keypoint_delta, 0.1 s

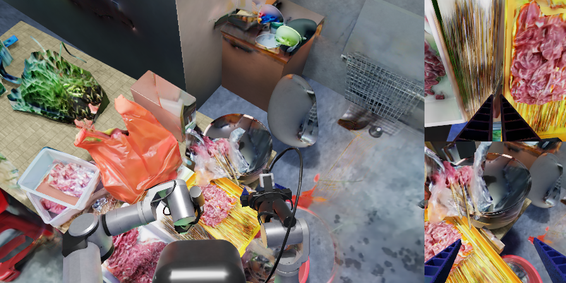R 160 1090 433, -14 62 78, 99 1 17, 103. L -74 1191 333, 6 100 8, 61 -10 78, 12. Camera 1313, -1 87 49, 100 1 0

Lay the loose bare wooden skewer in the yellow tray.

L478528495493503490487498482
